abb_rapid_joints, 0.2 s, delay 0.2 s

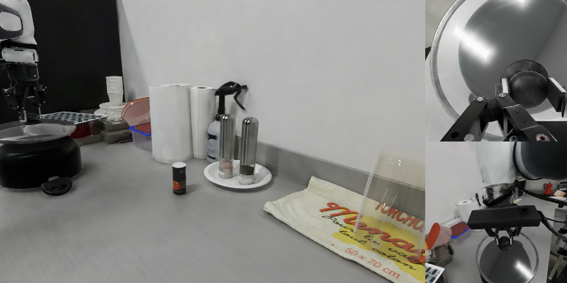R joints 44 18 -4 -122 2 138 96, 436 373 202, -3 2 -100, 84 54 -1, 47. Camera 268 -605 399, 67 68 -31, 71 -70 2
MoveAbsJ [44.0,17.6,-4.1,-121.6,2.0,138.1,96.5], vmax, fine, tool0;
g_MoveTo 46.7;

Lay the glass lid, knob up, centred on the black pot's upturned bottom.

MoveAbsJ [45.0,19.3,-4.6,-119.1,0.3,137.4,99.8], vmax, fine, tool0;
g_MoveTo 6.5;
